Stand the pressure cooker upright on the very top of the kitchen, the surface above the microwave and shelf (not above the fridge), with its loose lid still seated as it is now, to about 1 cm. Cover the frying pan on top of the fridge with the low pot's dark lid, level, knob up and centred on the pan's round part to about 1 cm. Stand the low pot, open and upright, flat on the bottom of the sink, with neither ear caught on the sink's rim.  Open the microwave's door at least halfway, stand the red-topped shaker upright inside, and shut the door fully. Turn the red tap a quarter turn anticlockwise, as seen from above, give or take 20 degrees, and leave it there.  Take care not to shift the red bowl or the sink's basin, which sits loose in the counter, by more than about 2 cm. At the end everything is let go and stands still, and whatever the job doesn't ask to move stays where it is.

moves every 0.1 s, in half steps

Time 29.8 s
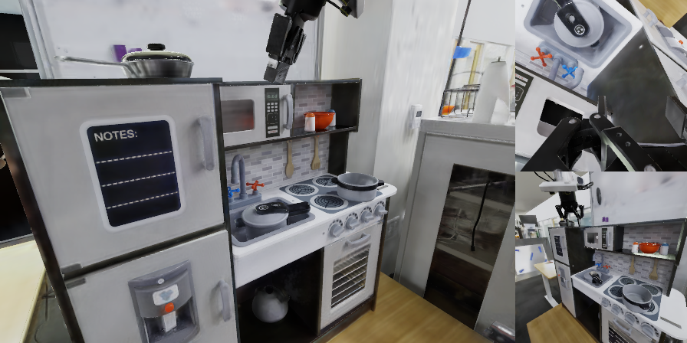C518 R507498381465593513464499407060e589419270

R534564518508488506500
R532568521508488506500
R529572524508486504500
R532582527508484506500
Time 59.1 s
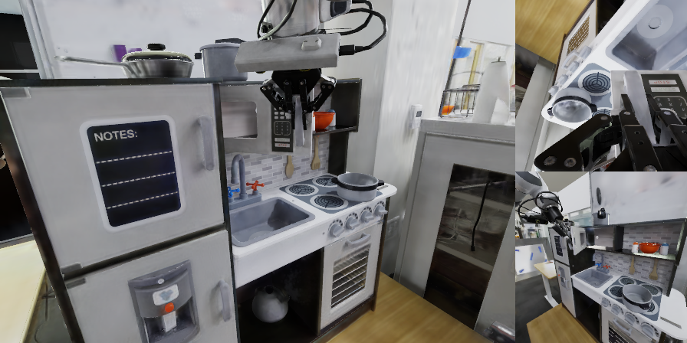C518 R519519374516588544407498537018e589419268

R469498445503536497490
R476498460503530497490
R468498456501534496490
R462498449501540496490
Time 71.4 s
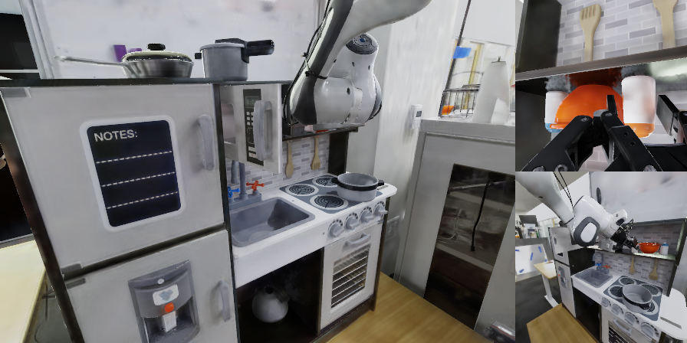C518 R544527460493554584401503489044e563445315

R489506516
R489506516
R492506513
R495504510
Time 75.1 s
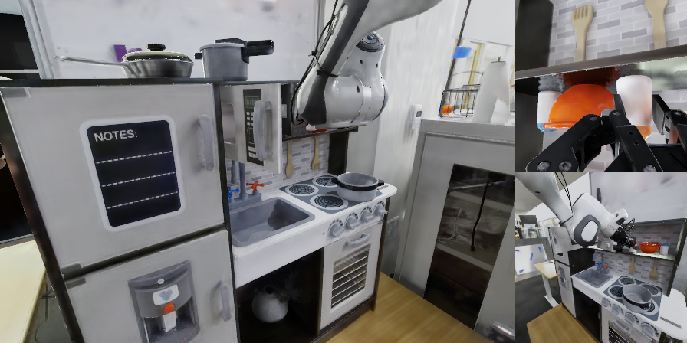C518 R543527458488554583401502484032e568443316

R524462408501480504490
R510472398501478504490
R497480396501478504490
R487488397501478504490
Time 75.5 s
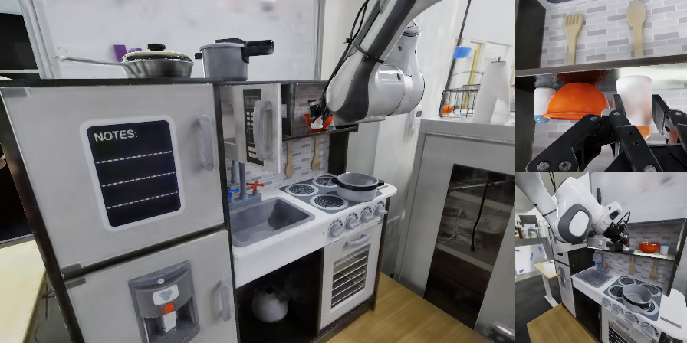C518 R543523443476555580405502470032e581434309

R466490410503480503490
R451488424504480505490
R439486436502480506490
R430484448502480506490
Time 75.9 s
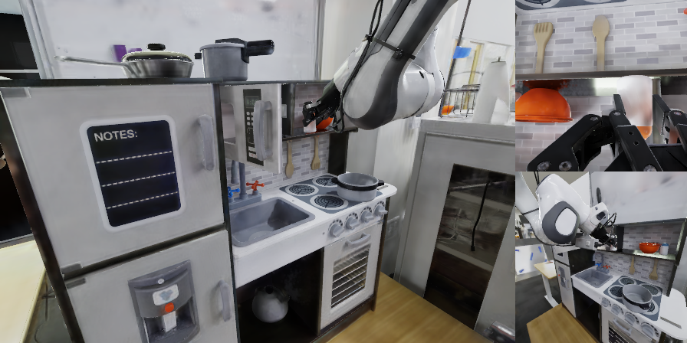C518 R536524431467555577409502459032e584431304

R431482458504482505490
R431480464504482507490
R425482477503482508490
R421486491503480508490
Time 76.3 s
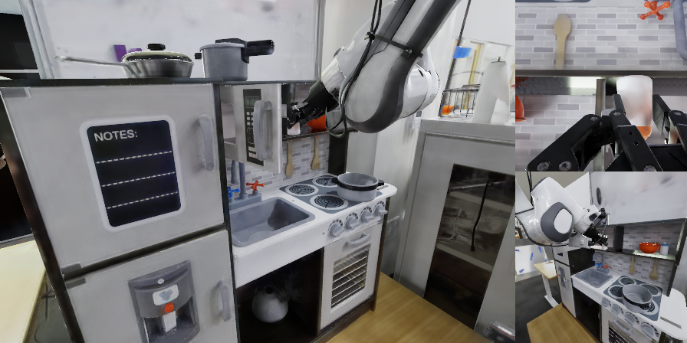C518 R523524422458556572415502448032e583430302

R432486504503484508490
R430492532503484508490
R425498554503484508490
R441500564503488508490
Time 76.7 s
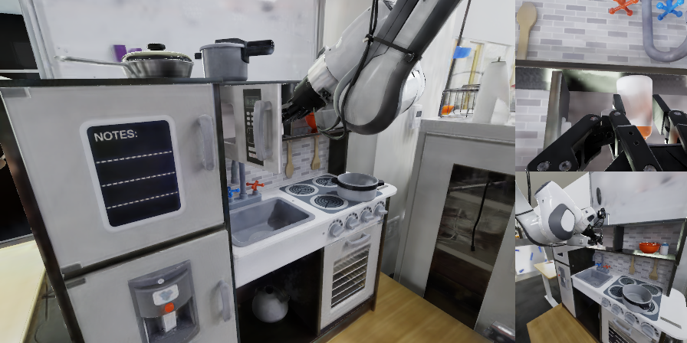C518 R510523419449555566422503437032e584431304

R444504573501490508490
R450506576501492508490
R453504575501492508490
R462500570501494508490e527552567
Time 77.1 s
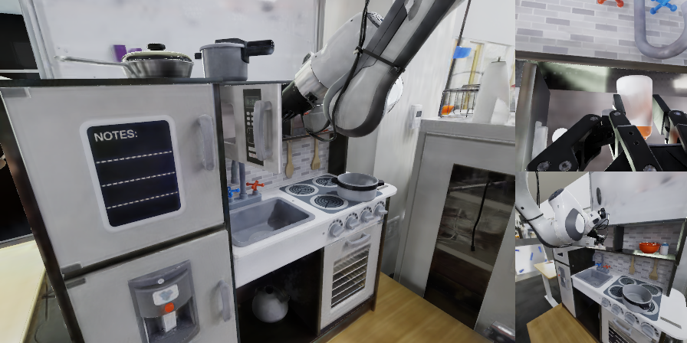C518 R502525423444555562427503432032e585436312

R470502567501498508490
R479502562501500508490
R484502558503500508490
R486504553502500506490
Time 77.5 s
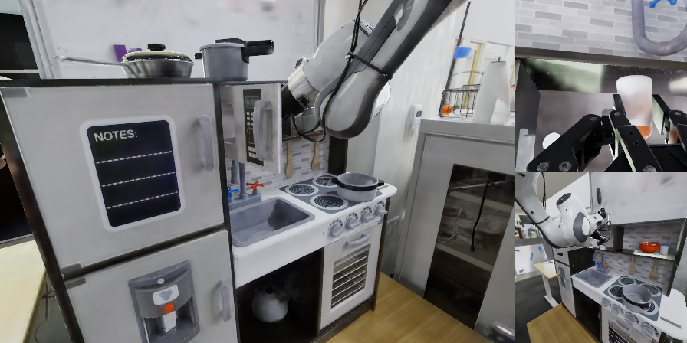C518 R498527426442555560429501430032e586440316

R492502551
R494502551502502506490
R496504550502504506490
R497506547504504505490
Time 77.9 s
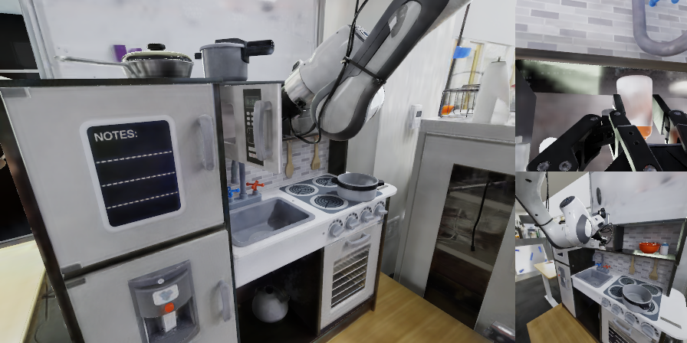C518 R496528428441555559429501429032e586442318

R498504545503504503490
R499500542503504503490
R501500540501504504490
R504500539501504504490
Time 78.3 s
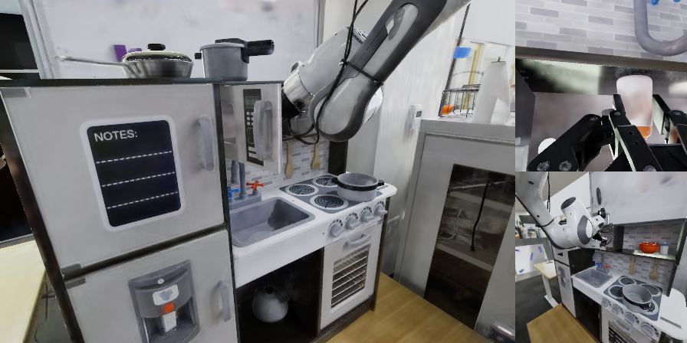C518 R496528429441555559429501429032e586443320

R504500537501504504490
R504500537501504504490
R504500532501504504490
R504500524
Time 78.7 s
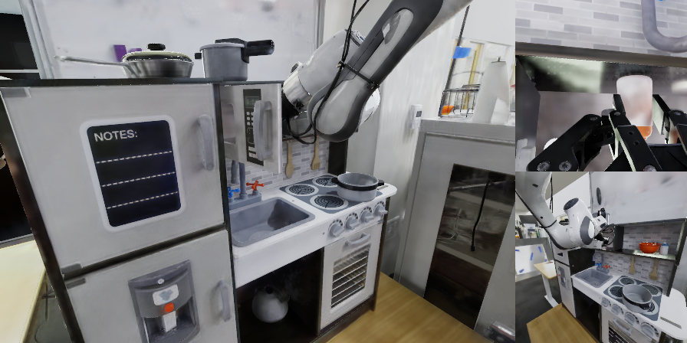C518 R496528432441554560429501430032e586444321

R503500514
R504500505
hold
R503500497
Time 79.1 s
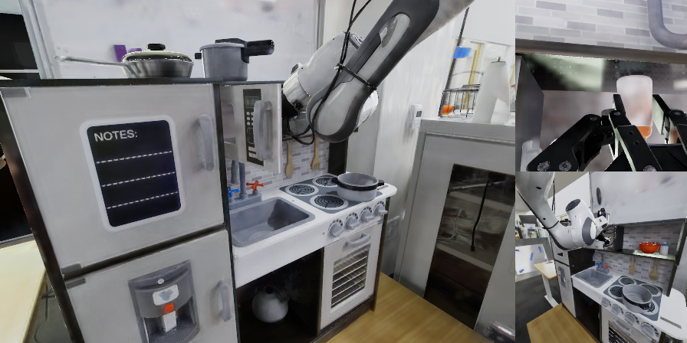C518 R496528434441553561428500430032e587445322

R503500495
R503500495
R503500495
R503500495
R503500495
R503500495
R501500496
R500500494
R500500494
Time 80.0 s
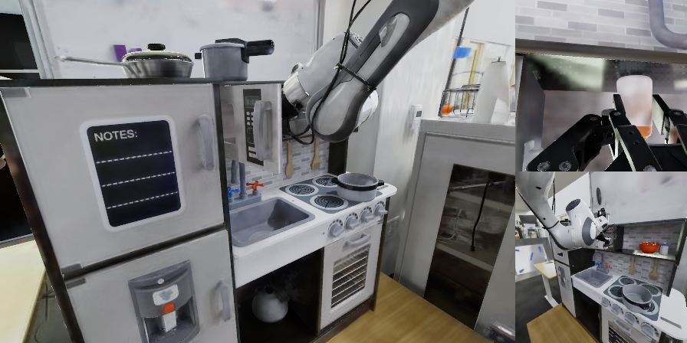C518 R496528434441553561428500431032e586445322

R500500494
R500500494
R501500496
hold
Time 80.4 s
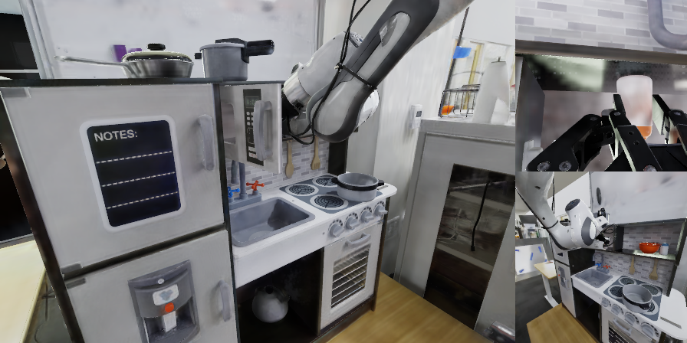C518 R496528434441553561428500431032e586445322

hold
hold
hold
hold
R500500500500500500522
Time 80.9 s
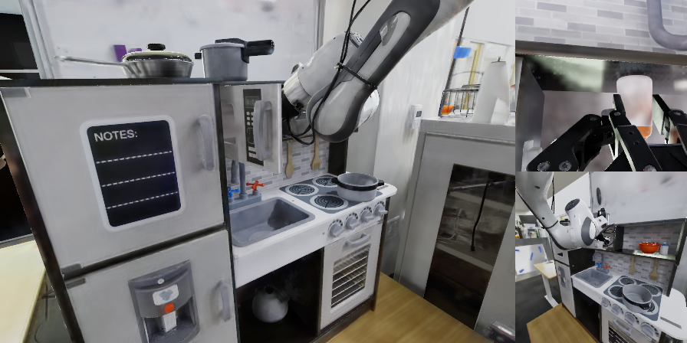C518 R496528433441553561428500430032e586445322

R500500500500500500522
R500500500500500500522
R499498503500500500515
R497492505501500502506
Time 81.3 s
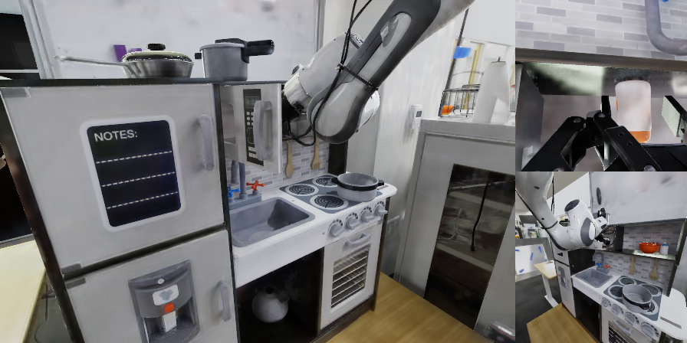C518 R496529433441554561428500430054e586445322

R497492505
R497492505
R497492505
R497492505
R497494505
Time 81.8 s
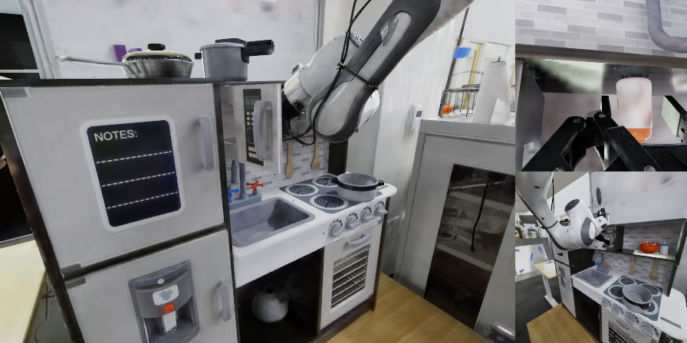C518 R496528433441554561428500430054e586445322

R499496503
hold
R515494482
R530488465
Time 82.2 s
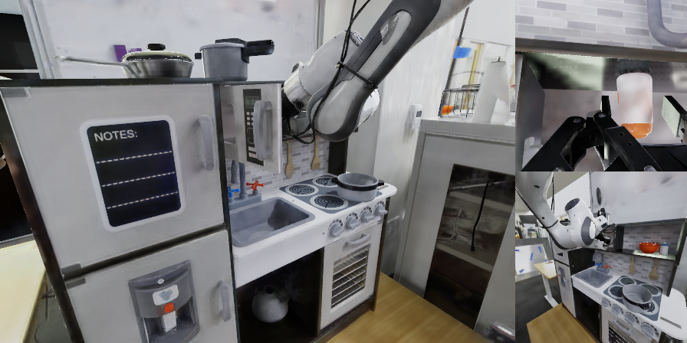C518 R497527433441553561428500431054e587444321

R548484442
R563484422
R570486413499500496500
R571506411496502493500
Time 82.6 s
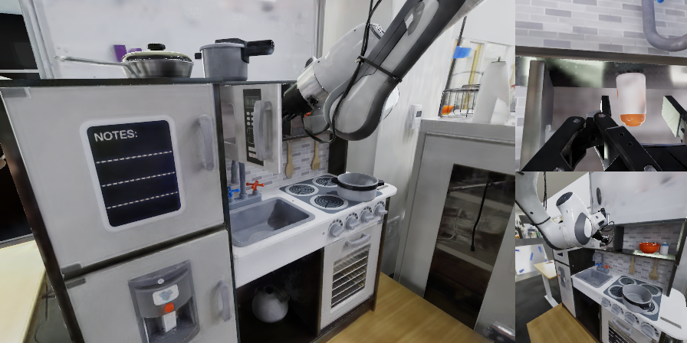C518 R504525427441552561428499431054e590440316

R569526409493502492500
R566540413493502492500
R554562429493504492500
R545576445493504492500
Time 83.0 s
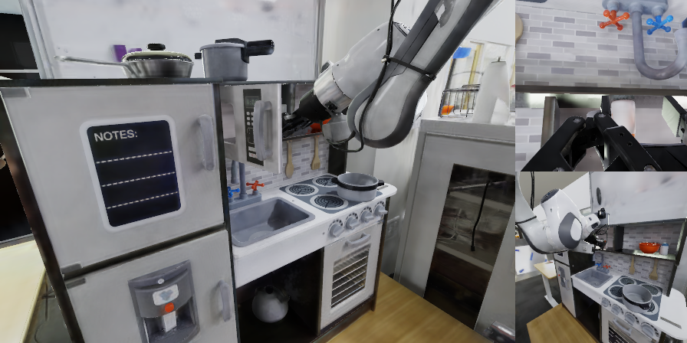C518 R512532417443556560427499432054e591435311

R531582460495506491500
R507586483496504493505
R487590500497502492505e473538545
R478594516497502492500
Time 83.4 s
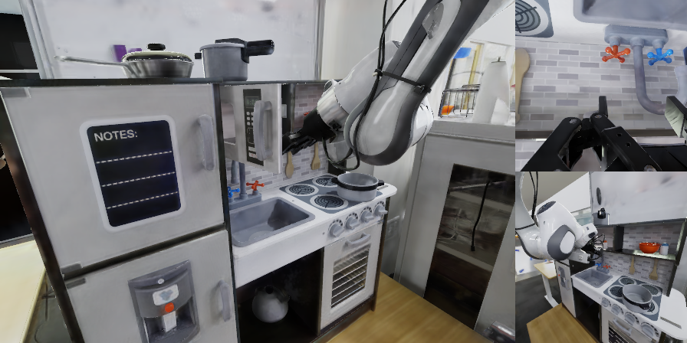C518 R514544413448561559424499435059e587437314

R467592532498502494500
R457588548498502494500
R453582562498502494500
R451576573497502492500
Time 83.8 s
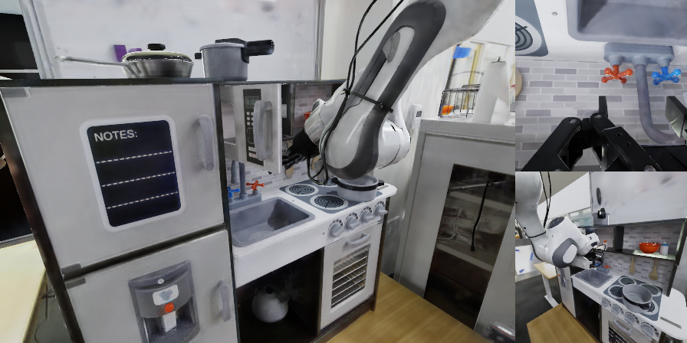C518 R509555418450564559423498436059e583444321

R448574578497502491500
R449570580497502491500
R462554561499500492500
R465552554500500494500
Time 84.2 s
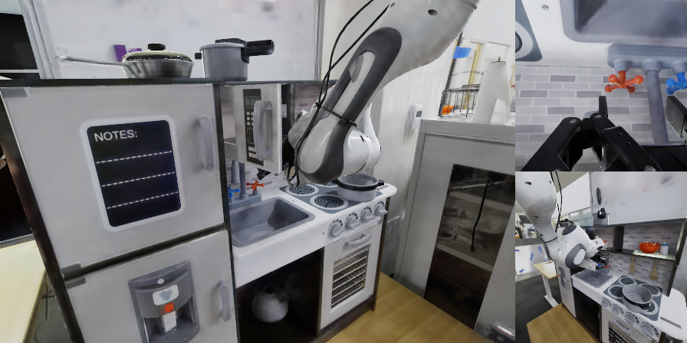C518 R503561427452565558422498437059e577452327

R472552547500498494500
R475552544499498492500
R480544534500498494500
R480542530500498494500
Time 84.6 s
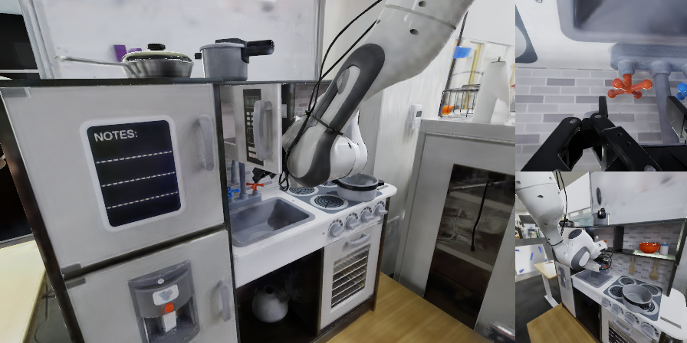C518 R500565432452566558422498437059e575457330

R483540525500498494500
R484540522500498494500
R485538520500500494500
R491534516500500494500
